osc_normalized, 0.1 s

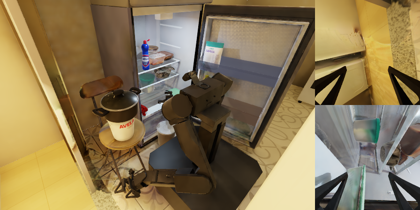R 483 -185 456, 90 -43 -2, 2 0 100, 99. L 40 558 298, 32 80 -50, -19 -47 -86, 99. Camera -443 701 1224, 63 -53 -56, -64 -77 0

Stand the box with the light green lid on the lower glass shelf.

[-0.041, -0.012, -0.016, 0.005, 0.007, -0.008, -1.00, 0.000, 0.000, 0.000, 0.000, 0.000, 0.000, -0.99]
